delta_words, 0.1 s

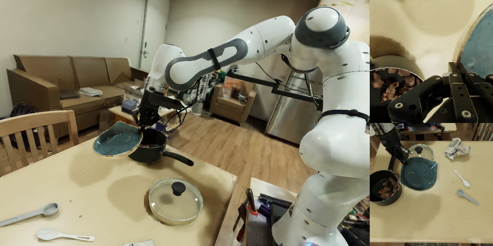R -106 364 673, -18 97 -14, -80 -23 -56, 5. Camera 572, 8 40 91, 98 -20 0

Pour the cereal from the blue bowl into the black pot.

R right 12 down 25 near 43 tipnear 6 cw 18 tipleft 13 close 5
